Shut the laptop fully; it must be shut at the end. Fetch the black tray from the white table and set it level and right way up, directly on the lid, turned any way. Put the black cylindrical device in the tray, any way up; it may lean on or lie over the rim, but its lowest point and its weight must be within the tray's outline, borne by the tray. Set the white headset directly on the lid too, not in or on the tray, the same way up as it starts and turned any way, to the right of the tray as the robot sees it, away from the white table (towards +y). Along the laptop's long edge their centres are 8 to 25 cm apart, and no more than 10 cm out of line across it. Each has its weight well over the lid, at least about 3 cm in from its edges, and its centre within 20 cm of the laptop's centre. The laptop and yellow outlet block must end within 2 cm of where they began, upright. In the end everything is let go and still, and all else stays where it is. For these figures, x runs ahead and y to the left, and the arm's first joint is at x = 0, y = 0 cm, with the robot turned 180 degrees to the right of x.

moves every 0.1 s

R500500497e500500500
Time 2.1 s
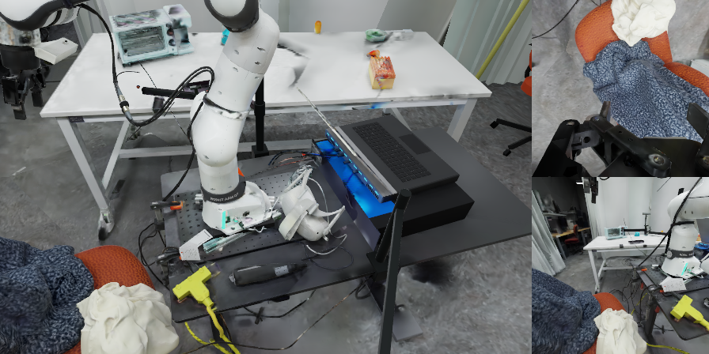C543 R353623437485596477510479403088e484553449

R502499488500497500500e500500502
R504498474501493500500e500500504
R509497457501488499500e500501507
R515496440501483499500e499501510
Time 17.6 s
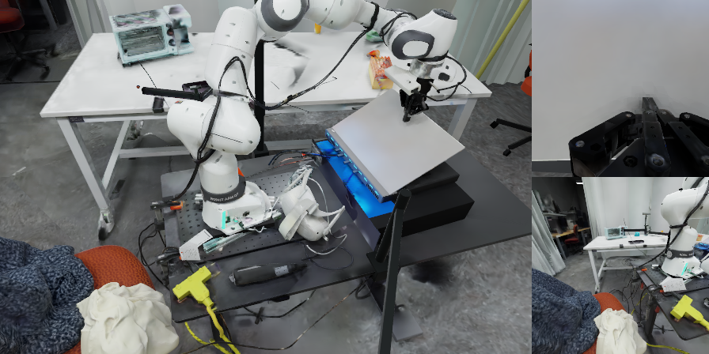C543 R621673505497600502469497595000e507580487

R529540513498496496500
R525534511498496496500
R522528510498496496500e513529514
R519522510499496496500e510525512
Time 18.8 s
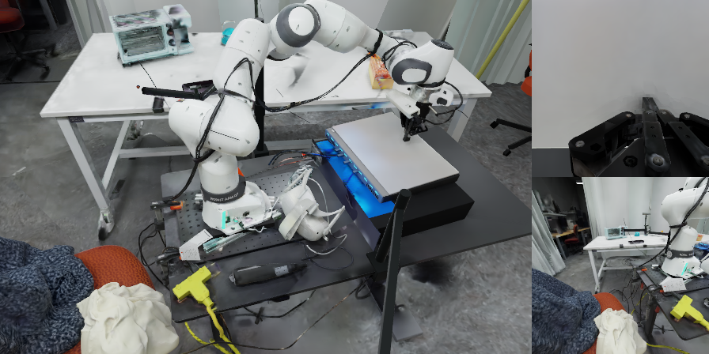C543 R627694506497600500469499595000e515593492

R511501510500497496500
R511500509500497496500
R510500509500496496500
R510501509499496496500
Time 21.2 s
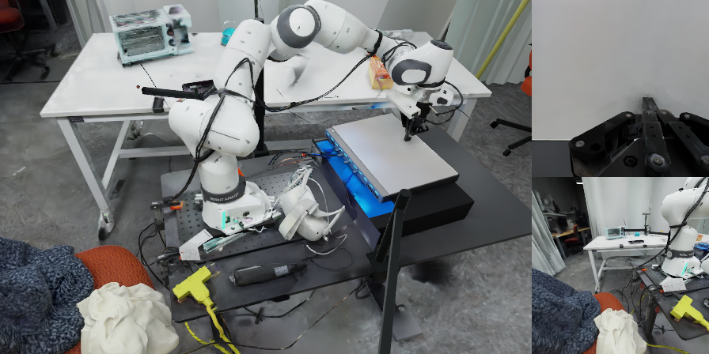C543 R629693508499600500468499595000e514593492

R476425508
R474435506501499500514
R462435509502500502505
R454438511502501503500
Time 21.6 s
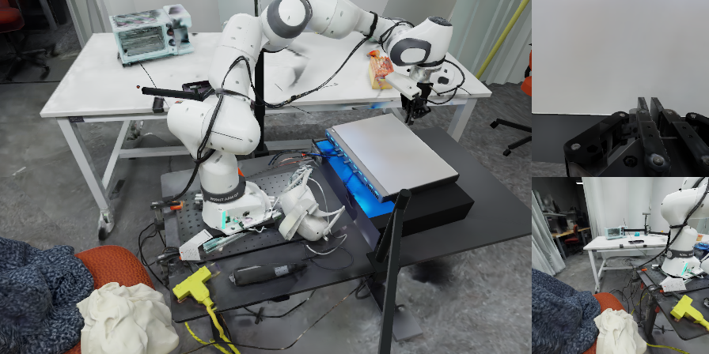C543 R626677512502600501466499594008e508586492

R445440518501501503495
R438441526501501503500e449457491
R448456518501501504500e459467492
R451465516501501504500
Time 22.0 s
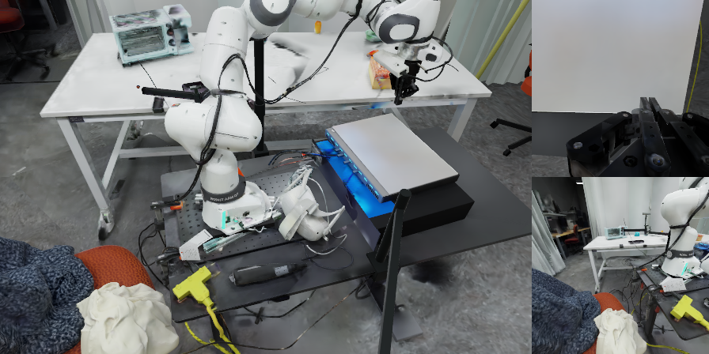C543 R615664521502600503465498594006e498578492

R455472512500502504495
R455473512500502503514
R452471516500502503505
R450469518501501503505
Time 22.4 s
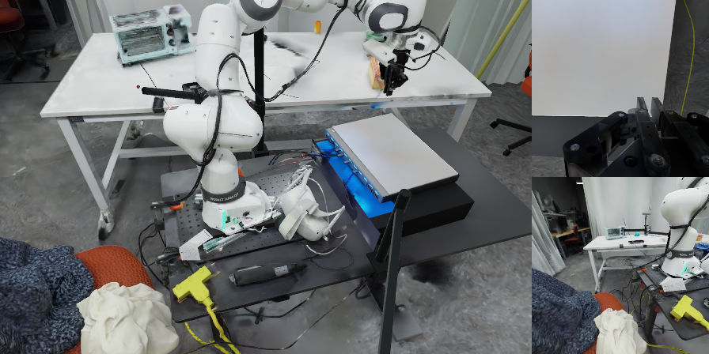C543 R606658529502600503466498594011e491574491

R449469518501501504500
R449469517501501504500
R450470516501502504500
R451471515501502504500
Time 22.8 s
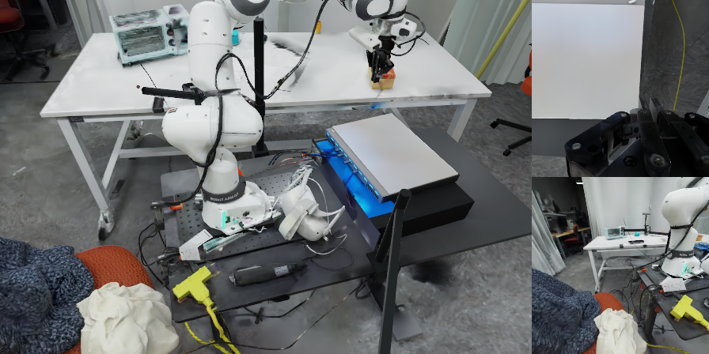C543 R596651538502600504466497594009e484570490

R451472515501502504500
R451473514500501505500
R452474514500501505500e477483483
R452475513500501505505
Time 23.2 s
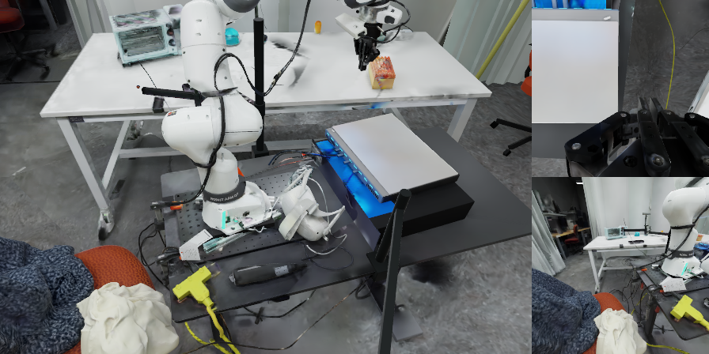C543 R585644547501600506466495594010e477567488

R452475513500502504505
R453476513500502504500
R452477512500501504500
R451479510500501504500
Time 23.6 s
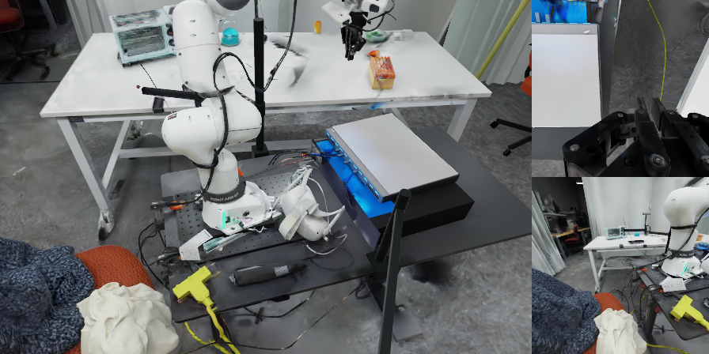C543 R574638556502600507466494594014e472565486

R451480509499501504500
R450483508499502505500
R449485507499502505500
R450487506499502505500
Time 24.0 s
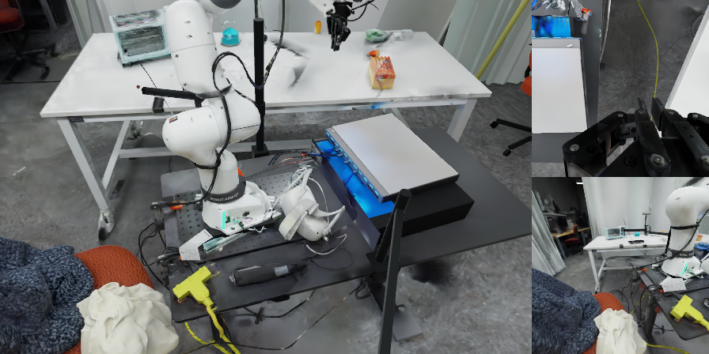C543 R562633565502600508467493594014e466564484

R450488505499501504505
R449490504499501505505
R450492503499501505500e483490481
R449495502499501505500e483490481
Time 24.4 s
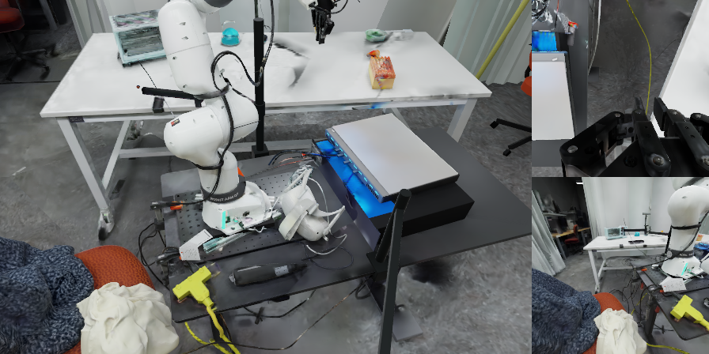C543 R549630572502600509466492594019e461562482

R449496501499502505500
R449498501499502505500
R449500501499502505500
R449502501499502505500
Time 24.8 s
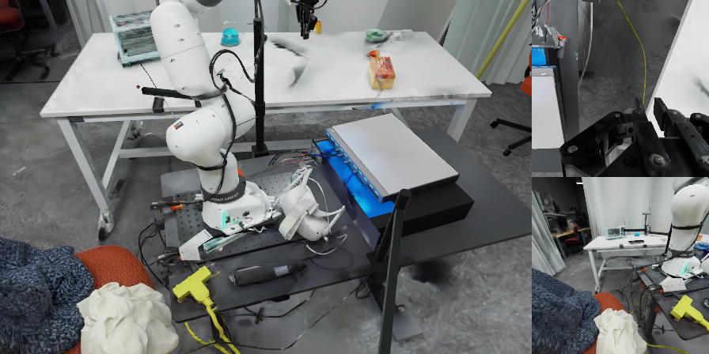C543 R535628577501600509467492594019e455562479

R450503500500502505500
R451504501500502505500
R451505501500502505500
R453507502500502505500
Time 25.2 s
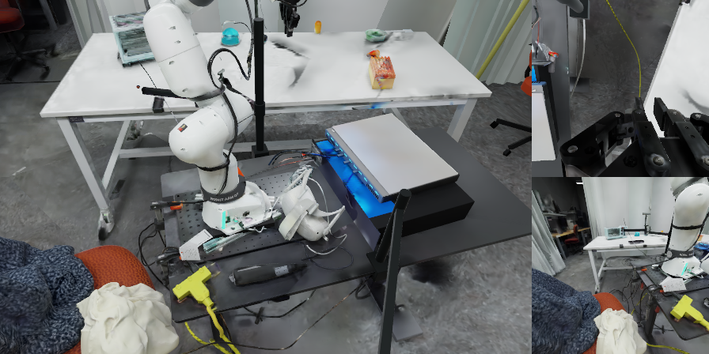C543 R520627582500599510467491594019e450561476

R454508502500502504506
R455508503500502503506
R456508503500503503500
R456508503500503503500
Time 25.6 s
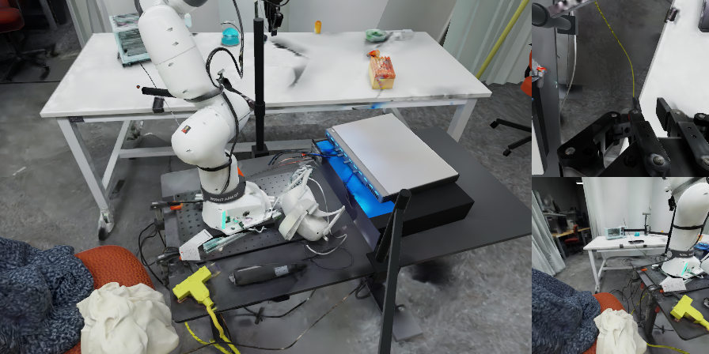C543 R505628586498599512466489594025e445561474

R457508503499503502500e479504494
R458508503499503502500e479505495
R459507503499503501500
R459506504499503501500
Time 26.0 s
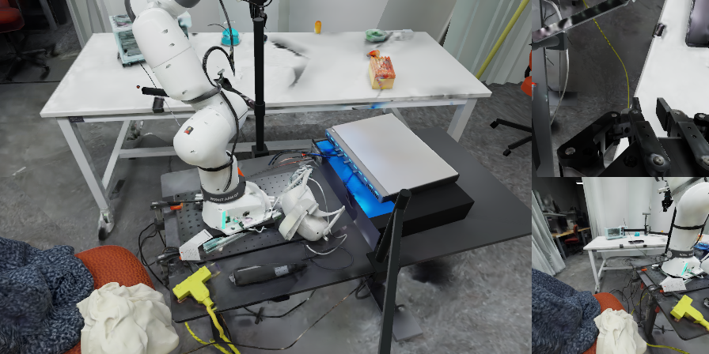C543 R491629591497599512467487594025e440563474

R459505504
R458503506
R457503507
R457503507499502502500
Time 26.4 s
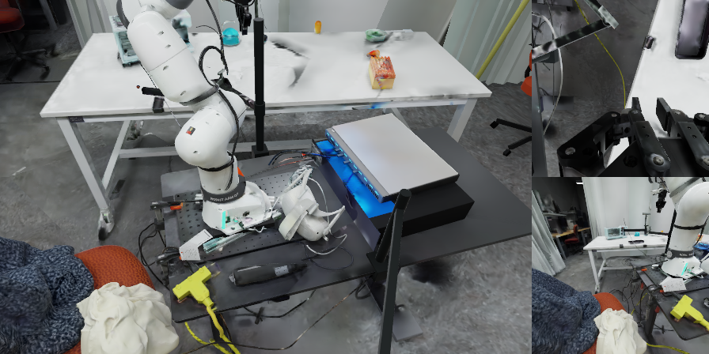C543 R477630595497599513467487594025e435565474

R457503507499502502505
R457503507499503502505
R458502507499503502500
R458503508499503501500
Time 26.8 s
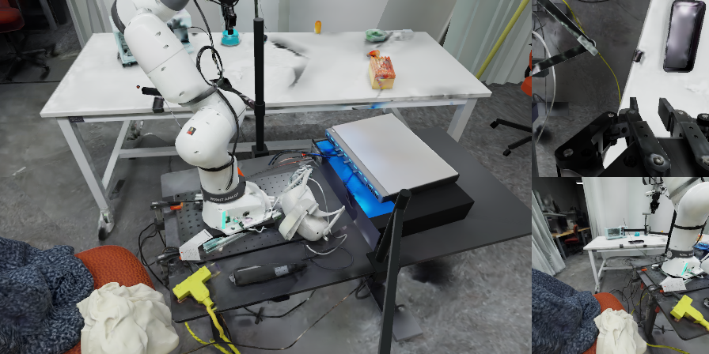C543 R463632600497599514468486594030e431567475

R458504509
R459504509499502501500
R461509511
R464513513500503501500
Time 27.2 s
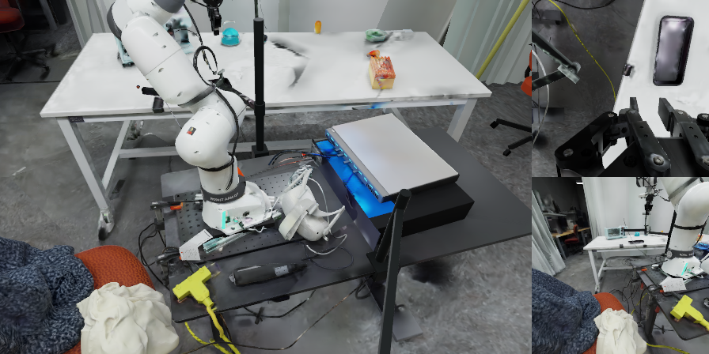C543 R449634604496599514467485593030e427571476

R468516515500503501500
R474522517500503501506
R479527518500503501506
R483530519500503501500
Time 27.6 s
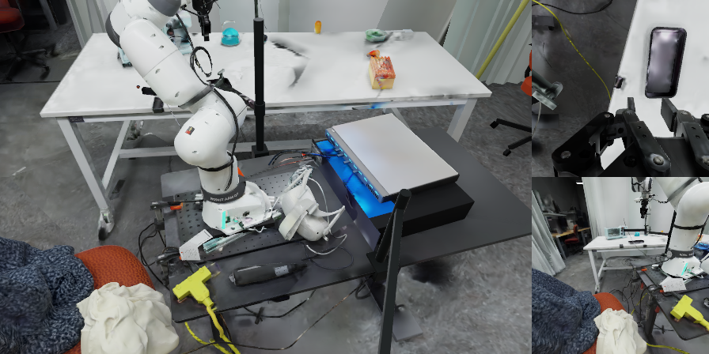C543 R439643610496599515468484593036e424576480

R488533519500503501500
R492535519
R495535518
R498536518501502501500e492523517
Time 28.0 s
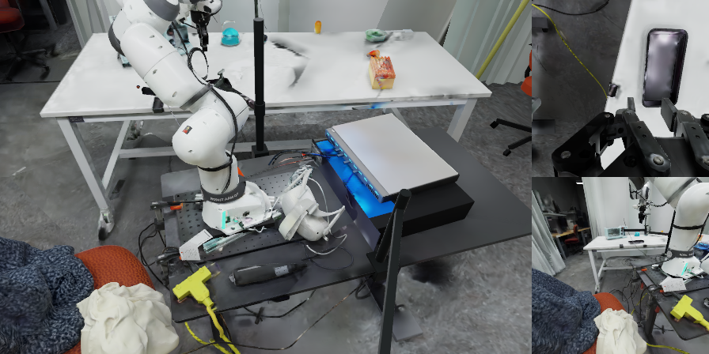C543 R435656615495599515469484594036e421582486

R499536518e493523517
R499535518
R499536518
R499535518502500500500
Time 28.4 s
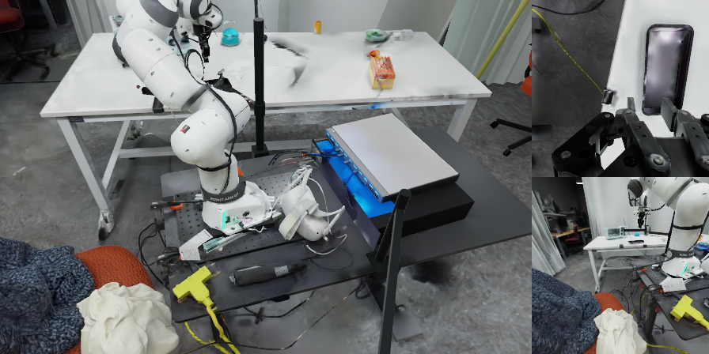C543 R435670620495599515471484594036e419590491

R499534519
R498533519502500500505
R497533519502500501505
R497532520
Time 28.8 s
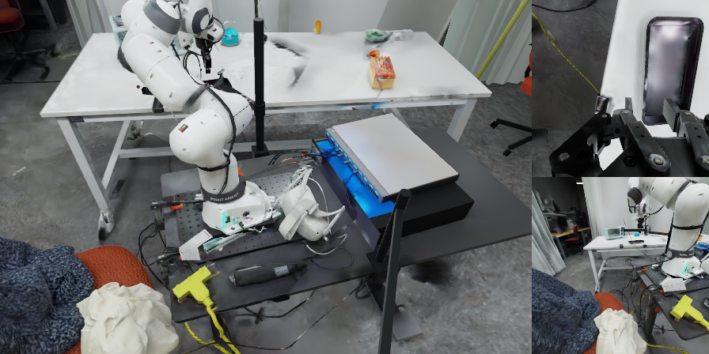C543 R435685624495599516472483594041e419598496

R496530519
R496525517
R496519515
R495513514
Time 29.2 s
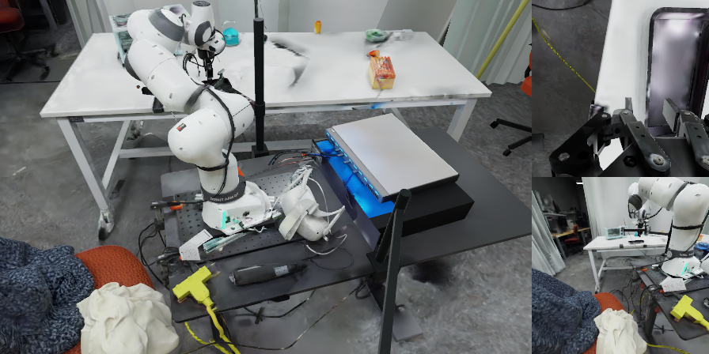C543 R435697627495599516472483595041e420605501

R495507512
R495499510
R495496509
R494493508
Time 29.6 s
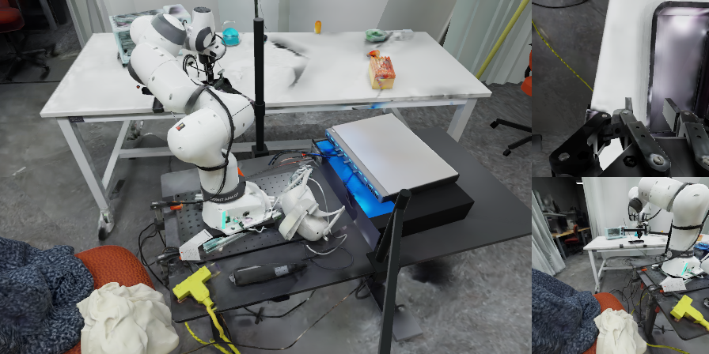C543 R435703629495599516472483595041e421609503

R494493508
R495494508
R495494508
R495495508
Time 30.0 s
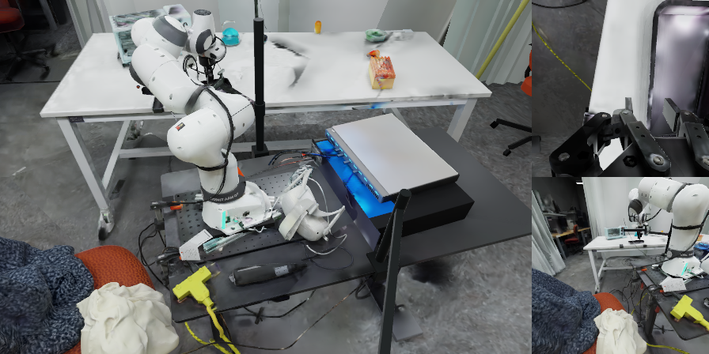C543 R435705629495599516472483594041e421610503

R495492507
R495489507
R495486506
R495485506
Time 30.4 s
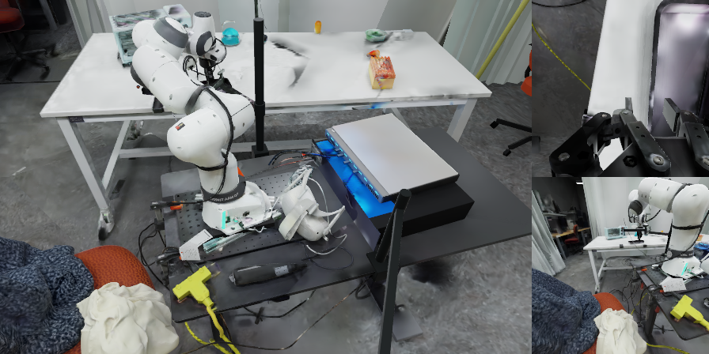C543 R435707630495599516472483594041e421612504

R495484506
R495484505
R496485504
R497488501
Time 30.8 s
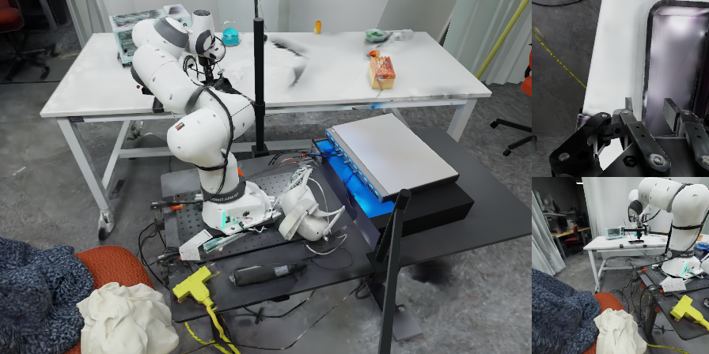C543 R433705632495598518471482594041e421612504

R499491499
R499494498
R500497496
R501500496
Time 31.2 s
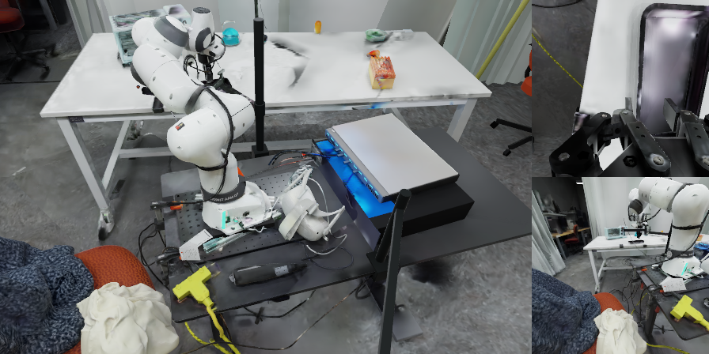C543 R433703632494598519471480594041e422611504

R501501495
R501502495
R500501496
R499500496
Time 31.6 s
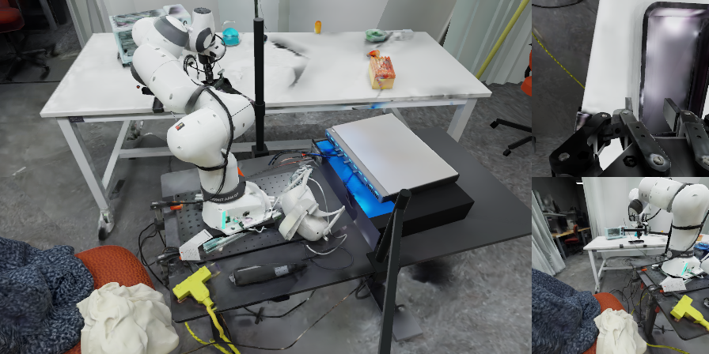C543 R434703632494598518471481594041e422610504

R499500497
R499499498
hold
hold
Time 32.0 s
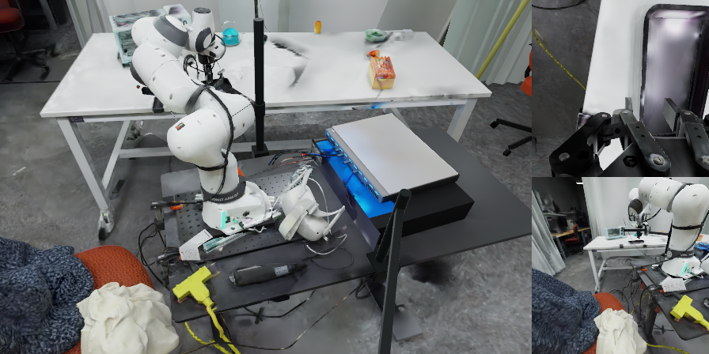C543 R433703631494598518472481594041e421610504

hold
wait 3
R497514503504498504500
R493528505507497509500
R491537508507497509500
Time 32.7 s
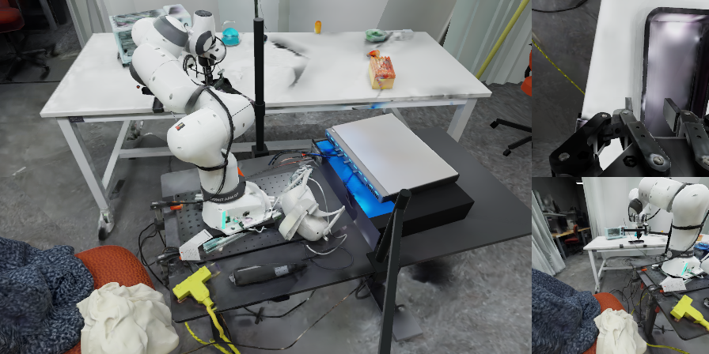C543 R432706631490598519471478593041e421611504

R492540510506497507500
R496532513505498504500
R498525515504498502500
R499521516504499501500
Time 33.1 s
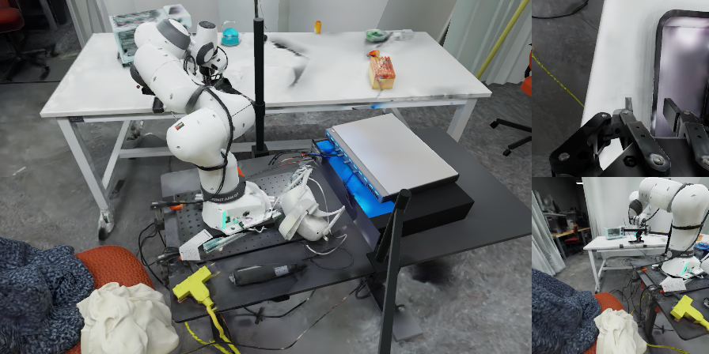C543 R430714630486597521471476593041e422613505

R498519518504499501500
R498516517504499501492
R499513516504499501492
R500510516504499501495
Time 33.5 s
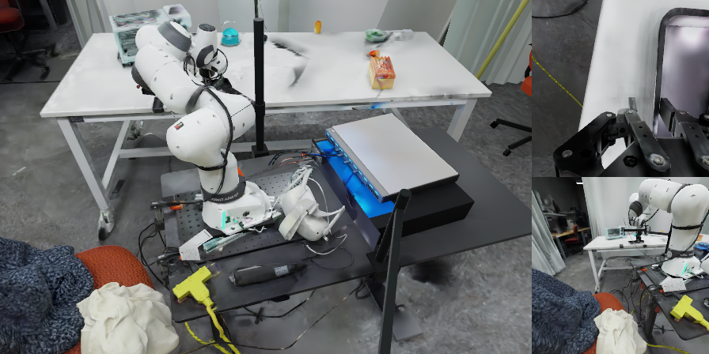C543 R430717631486597521471476593033e422615505

R500508515504499501500
R500508515504499501500
R500508514503499501500
R501508512
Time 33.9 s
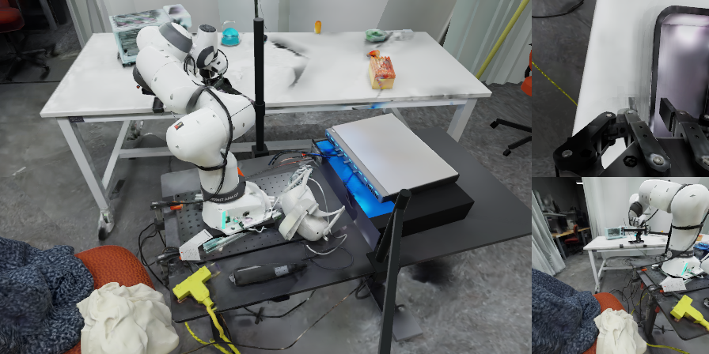C543 R430718633485596522471474592033e423616506

R501506509
R500503506
R499500502
R498498500501500500491
